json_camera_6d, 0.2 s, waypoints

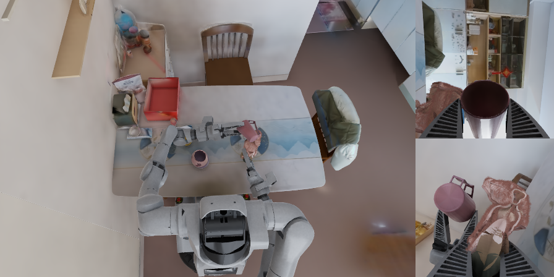R 200 73 1246, -27 -86 43, 40 30 86, 43. L 177 -54 1224, 98 -13 -14, -18 -45 -87, 73. Camera 1322, -1 -47 -88
{"right": {"position": [0.200, 0.073, 1.246], "rotation": [0.873, -0.410, -0.263, 0.403, 0.303, 0.864], "gripper": 0.043}, "left": {"position": [0.177, -0.054, 1.224], "rotation": [-0.047, -0.882, 0.469, -0.180, -0.454, -0.872], "gripper": 0.073}}

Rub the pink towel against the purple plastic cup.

{"right": {"position": [0.200, 0.073, 1.244], "rotation": [0.872, -0.411, -0.266, 0.405, 0.301, 0.863], "gripper": 0.000}, "left": {"position": [0.177, -0.054, 1.223], "rotation": [-0.046, -0.883, 0.468, -0.179, -0.453, -0.873], "gripper": 0.033}}
